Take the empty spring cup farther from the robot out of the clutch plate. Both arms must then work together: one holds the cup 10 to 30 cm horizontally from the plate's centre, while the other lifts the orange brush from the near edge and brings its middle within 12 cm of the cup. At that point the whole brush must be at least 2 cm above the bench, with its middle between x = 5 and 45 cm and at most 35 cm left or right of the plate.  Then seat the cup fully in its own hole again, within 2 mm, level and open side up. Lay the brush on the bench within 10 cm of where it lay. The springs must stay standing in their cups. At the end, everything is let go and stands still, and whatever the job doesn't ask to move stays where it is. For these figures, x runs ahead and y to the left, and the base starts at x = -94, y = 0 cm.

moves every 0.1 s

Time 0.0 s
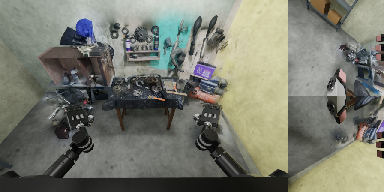C545 R619696373483562576598506517117e620651254 L377696370519563575598493481122e378651253 E500545

R499500501e500500500 B500500498
R497499504501498501500e501500500
R494498508502496501500e502500500
R492498511502495501500e502499502
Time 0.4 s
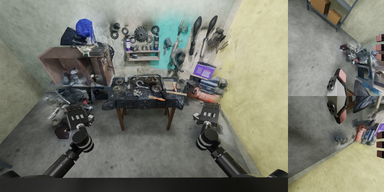C545 R617695376479561577597507522117e620651254 L377696370519563575598494481122e378651253 E500545

R489497514502493502500e503499502
R486496516503491503500e504499502
R482496518503490504500e505499503
R480495519503489504500e505498504
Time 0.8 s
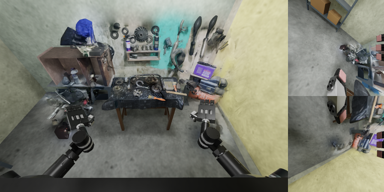C545 R609693384464555575593511536117e622650255 L377696370519563575598494481122e378651253 E500545

R477494519503487504500e506498504
R473494518503486505500e506498504
R471494517503485506500e506498504
R469494514502484505500e507498504
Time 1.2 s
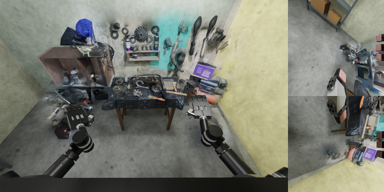C545 R596691392443548566580516557117e624649257 L377696370519563575598494481122e378651253 E500545

R466494510501483506500e508497505
R464494506501482507500e508497505
R465495502500482507500e508497505
R464496497499481506500e508497505
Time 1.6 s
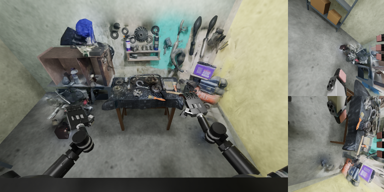C545 R579688393421540546558524578117e628648259 L377696370519563575598494481122e378651253 E500545

R464496491498480507500e509497505
R466497485496480507500e509496505
R469497480495480506500e510496505
R471497474494480507500e509496505
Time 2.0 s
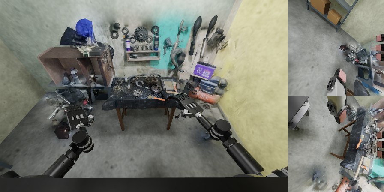C545 R562687385406531515526536590117e632646261 L377696370519563575598494481122e378651253 E500545

R475500469494479505500e508496504
R479499465492479505500e509496505
R484499461490480505500e509495505
R489499457490481503500e509496504
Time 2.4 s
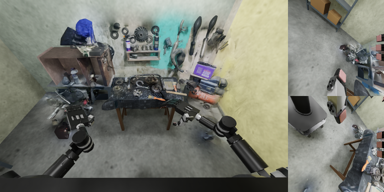C545 R553686367405523479493549587117e636644263 L377696370519563575598494481122e378651253 E500545

R494499455489481503500e510496503
R499499453489481502500e509495504
R505497452488482501500e509496503
R510497451487483501500e509495503
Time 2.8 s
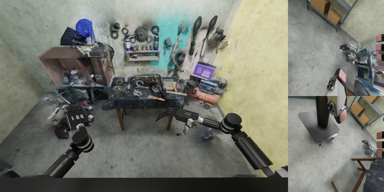C545 R553685345415512449467564570117e640642265 L377696370519563575598494481122e378651253 E500545

R514497453487484500500e509495503
R518496454488484499500e508495503
R521494455488485498500e508496503
R523494458488486498500e507496502
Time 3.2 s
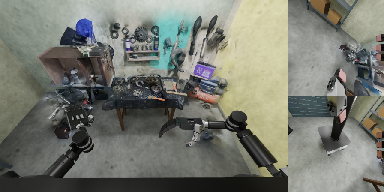C545 R560683326429502430455575548117e643641266 L377696370519563575598494481122e378651253 E500545

R525493461488487498500e507496503
R526492464488488497500e507496502
R527492468490489496500e506496502
R526492471491490496500e506497501
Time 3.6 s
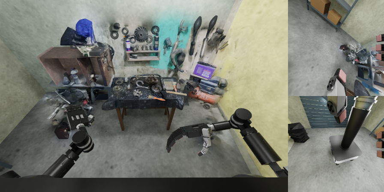C545 R573679307445490417452585521117e646639267 L377696370519563575598494481122e378651253 E500545

R524492474492491497500e505497501
R523492478492492497500e504497501
R521493482493493497500e504498502
R517494485495495497500e503498501
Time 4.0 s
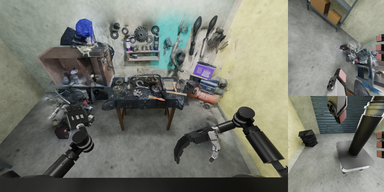C545 R582676298455482413454589505117e647637268 L377696370519563575598494481122e378651253 E500545

R513495488496496498500e503499500
R510497492497497499500e502499501
R506499496e501499501
R502500499e500500500
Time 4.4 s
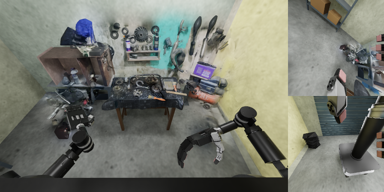C545 R586674295457480412456590501117e648637268 L377696370519563575598494481122e378651253 E500545

hold
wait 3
L502500501e500500500
L507500504501503499500e500500499
L514499508502506497500e500501498
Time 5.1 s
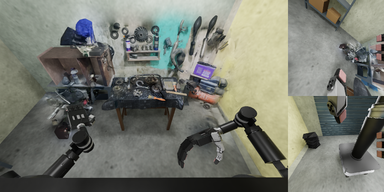C545 R586674295457480412456590501117e648637268 L380695372523562575597492477122e378651253 E500545

L519498511503507497500e501501498
L527497514504510496500e502501498
L535496514504512494500e501501497
L540495513504514493500e501501496
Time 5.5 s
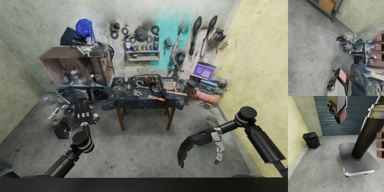C545 R586674295457480412456590501117e648637268 L394694378540554574591486460122e379652252 E500545

L546495513505516493500e502501495
L552495510504517492500e503501496
L558494505503519491500e502501495
L562493500503521490500e502501494
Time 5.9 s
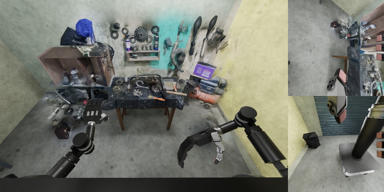C545 R586674295457480412456590501117e648637268 L415691382564544563576479438122e380652250 E500545

L564493493502522490500e502501494
L566494486500522490500e502501494
L567494479499523490500e503501495
L566494471498524489500e503501494
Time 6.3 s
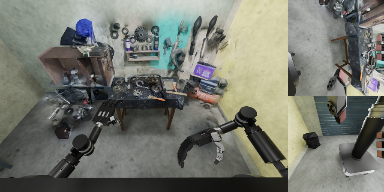C545 R586674295457480412456590501117e648637268 L450688374591528531540468414122e381653247 E500545

L563495463496524490500e503501493
L559496457495524491500e503501494
L555496451493523490500e503501494
L549497445492523491500e503501494
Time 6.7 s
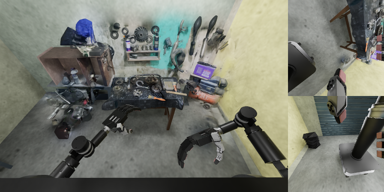C545 R586674295457480412456590501117e648637268 L476686353599513492499456410122e382653244 E500545

L542498441491523494500e503501494
L534499439491522495500e503501494
L527499438491522496500e503501494
L521498439489521496500e503501495
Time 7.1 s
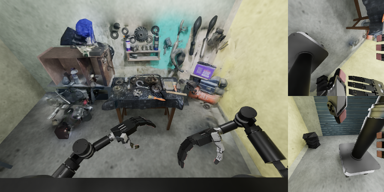C545 R586674295457480412456590501117e648637268 L491685324590501457465444425122e383654242 E500545

L515500441489519498500e503501495
L509500443489517499500e502501495
L504499447490516499500e502501495
L501499452490515500500e502500496
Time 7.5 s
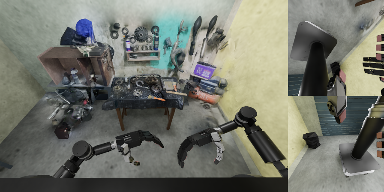C545 R586674295457480412456590501117e648637268 L495684299575490435446434448122e384654240 E500545

L498499458491513501500e502500497
L496499464493511501500e502500497
L496499470493509501500e501500497
L496500476495507501500e501500498
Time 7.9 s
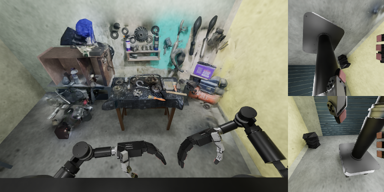C545 R586674295457480412456590501117e648637268 L493684284564483425440428465122e385654239 E500545

L496500484497505501500e501500498
L498500491498503501500e501500500
L500500497e500500500
hold
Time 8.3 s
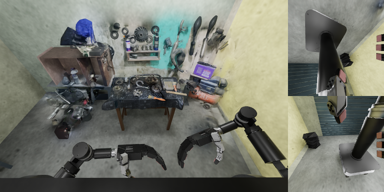C545 R586674295457480412456590501117e648637268 L492684280561482423440426469122e385654239 E500545

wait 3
B505499502
B510499503
B515498505
B519498506
B521497506
B521497506
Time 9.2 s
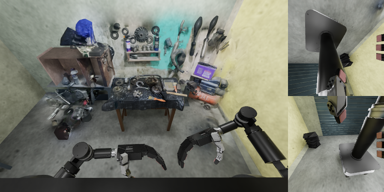C545 R585673301457480412456590501117e647636275 L491683287561482423440426469122e384653244 E500545

B522496507
B522496507
B522496507
B522496507
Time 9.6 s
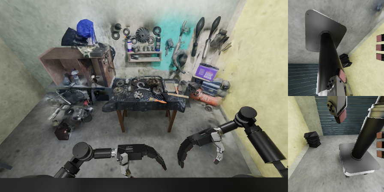C545 R590677300457480412456590501117e652639273 L496686285561482423440426469122e389656243 E500545

B522496507
B521497507
B521497507
B521497507
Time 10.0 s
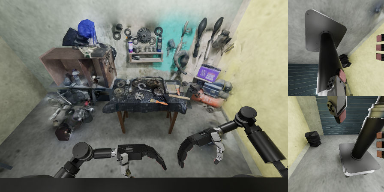C546 R592678297458480412456590501117e654640270 L498687282562482423440426469122e391657239 E500545

B521496507
B522496507
B522496508
B522496508
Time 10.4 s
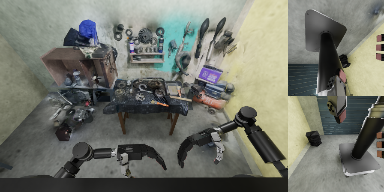C545 R588676302458480412456590501117e650639275 L494686287562482423440426469122e387656244 E500545

B522496507
B522496507
B522496507
B521496507
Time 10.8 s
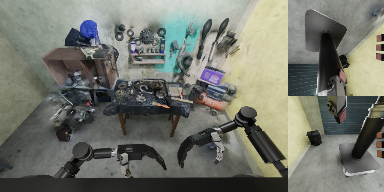C545 R586678303458480412456590501117e648640277 L492687289562482424440426469122e386657245 E500545

B521496507
B521497508
B521497508
B522497507
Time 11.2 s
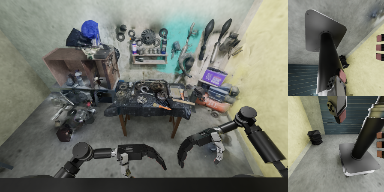C545 R590678299457480412456590501117e652640272 L496687285561482423440426469122e389657243 E500545

B522496508
B522496507
B522496507
B522496507
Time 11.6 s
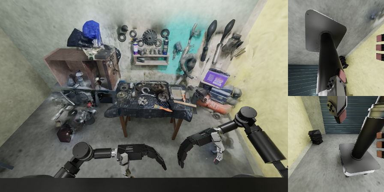C545 R588680299458480412456590501117e650643273 L494690284562482424440426469122e387660241 E500545

B522496507
B521496508
B521496507
B521496507
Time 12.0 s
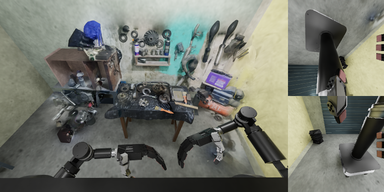C545 R589680302458480412456590501117e651643275 L495690287562482423440426469122e388660244 E500545

B521496507
B522496507
B522496508
B522496508
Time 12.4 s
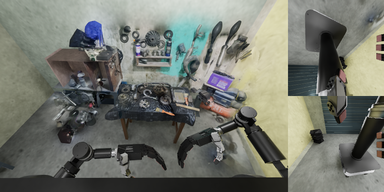C545 R586677299458480412456590501117e648640273 L492686284562482423440426469122e386656241 E500545

B522496508
B521497507
B521497507
B521497507
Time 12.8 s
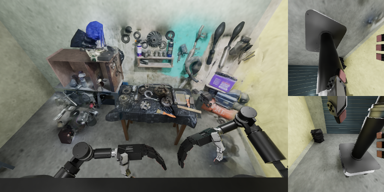C545 R589677300458480412456590501117e651640273 L495686285562482423440426469122e388657242 E500545

B522497507
B522496507
B522496507
B522497507
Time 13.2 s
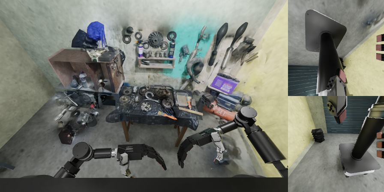C545 R591678299458480412456590501117e654641272 L498687284562482424440426469122e391658241 E500545

B521497507
B521497508
B521497508
B522497507
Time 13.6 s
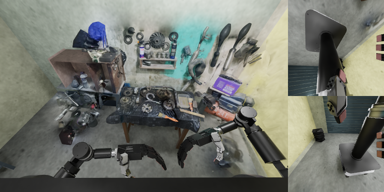C545 R588677299457480412456590501117e650640272 L494686285561482423439426470122e387656244 E500545

B522497507
B522497507
B522497507
B522497508
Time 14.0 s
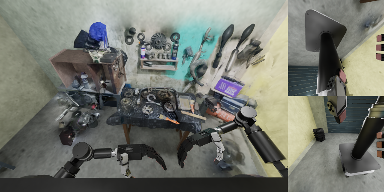C545 R589677300457480412456590501117e651640273 L495687286561482423440426469122e388657244 E500545

B522497508
B521498507
B521498508
B521498507
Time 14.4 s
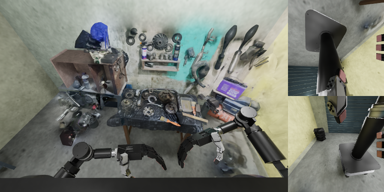C545 R585680300458480412456590500117e648642273 L492689285562482424440426469122e385659242 E500545

B522498507
B522498507
B522498507
B522499507
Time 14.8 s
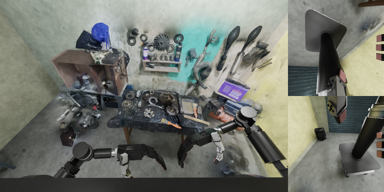C545 R590677301457480412456590501117e652640274 L496687286561482423440426469122e389657244 E500545

B522499507
B522499508
B522499508
B522499507
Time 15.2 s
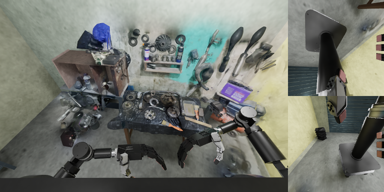C545 R587677300457480412456590501117e649640273 L493686286561482423439426470122e386657244 E500545

B522499507
B522499507
B522499507
B522499507
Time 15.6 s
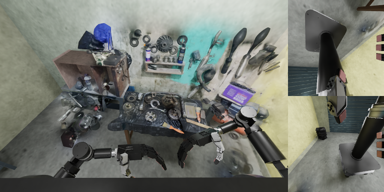C545 R587677300458480412456590500117e649640274 L493687285562482424440426469122e386657242 E500545

B522499508
B522499508
B522499508
B522499507
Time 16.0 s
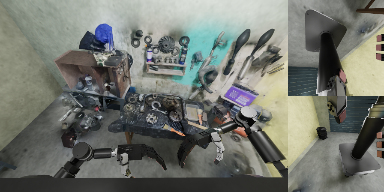C545 R587676299457480412456590501117e649639272 L493685285561482423439426470122e386656244 E500545

B522499507
B522499507
B522499507
B522499507
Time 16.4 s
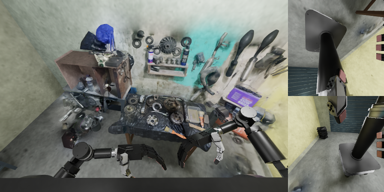C545 R582677300457480412456590501117e644639273 L488686286561482423440426470122e381656244 E500545

B522499507
B522499508
B522499507
B522499507
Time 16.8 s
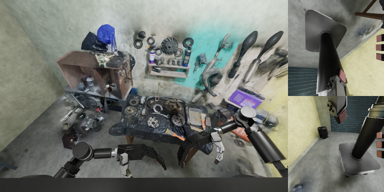C545 R587676297459480411456590500117e650638271 L494685281563482424440426468122e387655237 E500545

B522499508
B522499507
B522499507
B522499507
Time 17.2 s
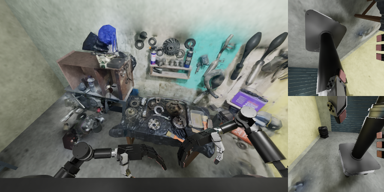C545 R588679300457480412456590501117e650641274 L494688286561482423440426469122e387658243 E500545

B522499507
B522499508
B522499508
B522499508
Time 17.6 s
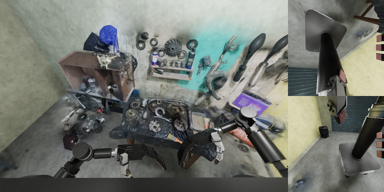C545 R587680297456480412456590501117e648642269 L493689283560482422439426470122e385659242 E500545

B522499507
B522499507
B522498507
B522498507
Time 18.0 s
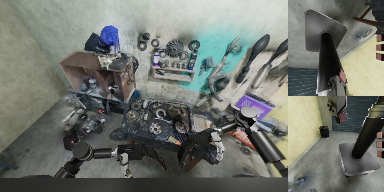C545 R589677300458480411456590500117e651640274 L495687285562482424440426469122e389657241 E500545

B522498507
B522499507
B522499507
B522499508
